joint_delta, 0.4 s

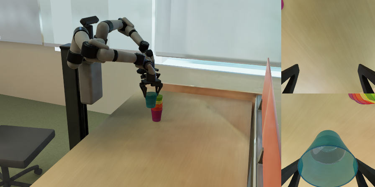R joints -73 47 -73 -106 -11 7 -76, 432 -97 232, 0 0 -100, 73 68 0, 76. L joints -70 81 -81 -128 -13 9 -66, 326 224 210, 0 0 -100, -86 50 0, 89. Camera 941 -1727 863, -31 89 -34, 94 33 0

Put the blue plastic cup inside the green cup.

R457348528510527626436488 L497535492495495470511501
